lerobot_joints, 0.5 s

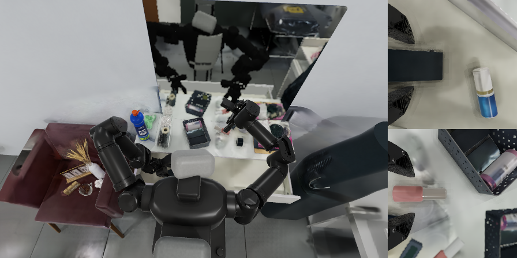R joints 101 -136 -116 -98 -9 70 79, 539 -190 59, 12 32 -94, 94 -35 0, 64. L joints 50 148 1 -139 85 -10 18, 274 131 -121, 20 -45 -87, -92 -40 -1, 73. Camera -194 -28 1129, 55 3 -84, 7 -100 1
{"right_j1.pos": 100.7, "right_j2.pos": -136.1, "right_j3.pos": -115.6, "right_j4.pos": -97.7, "right_j5.pos": -8.7, "right_j6.pos": 70.4, "right_j7.pos": 79.0, "right_grip.pos": 69, "left_j1.pos": 50.4, "left_j2.pos": 148.2, "left_j3.pos": 0.9, "left_j4.pos": -139.1, "left_j5.pos": 85.3, "left_j6.pos": -9.6, "left_j7.pos": 18.3, "left_grip.pos": 79}

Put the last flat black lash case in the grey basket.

{"right_j1.pos": 100.7, "right_j2.pos": -136.1, "right_j3.pos": -115.6, "right_j4.pos": -97.7, "right_j5.pos": -8.7, "right_j6.pos": 70.4, "right_j7.pos": 79.0, "right_grip.pos": 69, "left_j1.pos": 52.5, "left_j2.pos": 148.2, "left_j3.pos": 1.5, "left_j4.pos": -138.0, "left_j5.pos": 84.7, "left_j6.pos": -10.0, "left_j7.pos": 18.8, "left_grip.pos": 79}
